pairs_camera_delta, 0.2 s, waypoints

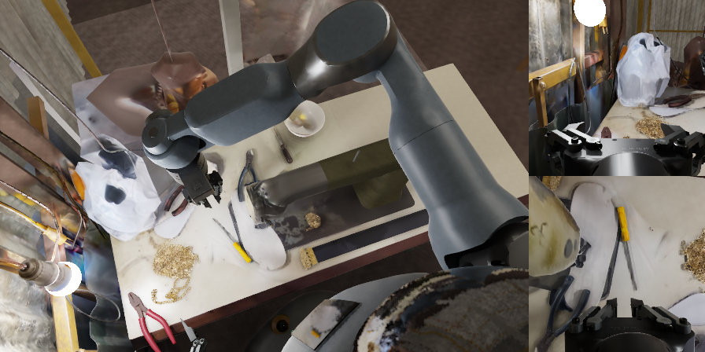R -124 69 918, 14 44 89, -86 50 -11, 18. L -218 325 760, -55 -59 59, 82 -53 23, 103. Camera 939, 0 -40 -92

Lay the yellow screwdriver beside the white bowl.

R: position x=-2 y=+33 z=-13 rotation rx=-2.0 ry=+0.4 rz=-2.4 grip=-1
